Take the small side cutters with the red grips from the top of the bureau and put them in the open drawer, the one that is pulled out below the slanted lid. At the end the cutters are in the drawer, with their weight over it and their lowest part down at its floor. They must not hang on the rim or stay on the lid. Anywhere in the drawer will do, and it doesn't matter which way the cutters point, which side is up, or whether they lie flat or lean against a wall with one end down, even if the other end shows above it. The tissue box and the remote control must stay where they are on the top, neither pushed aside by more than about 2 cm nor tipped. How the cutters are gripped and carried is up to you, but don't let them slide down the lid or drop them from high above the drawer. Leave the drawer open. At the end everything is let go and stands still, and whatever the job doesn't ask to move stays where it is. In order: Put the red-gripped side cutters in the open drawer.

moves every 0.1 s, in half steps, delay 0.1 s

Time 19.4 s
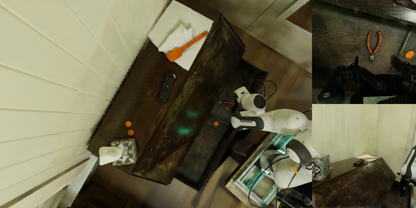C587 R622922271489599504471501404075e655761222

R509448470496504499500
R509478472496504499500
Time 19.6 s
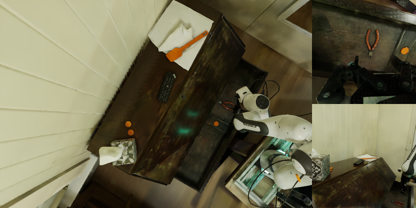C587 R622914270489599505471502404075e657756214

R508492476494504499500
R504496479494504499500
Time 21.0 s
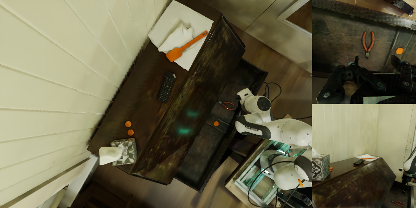C587 R623912267490599503469500405075e658754210

hold
hold
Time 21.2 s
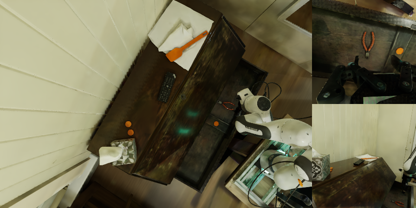C587 R623912267490599503469500405075e658754210

hold
hold
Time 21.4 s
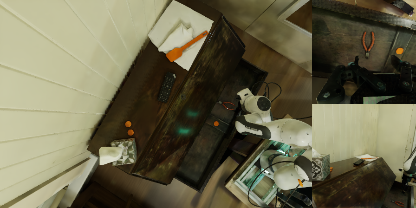C587 R623912267490599503469500405075e658754210

hold
hold
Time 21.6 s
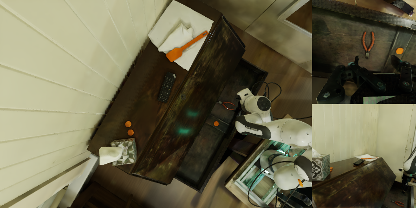C587 R623912267490599503469500405075e658754210

hold
hold
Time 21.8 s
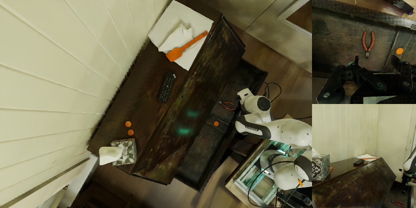C587 R623912267490599503469500405075e658754210

done
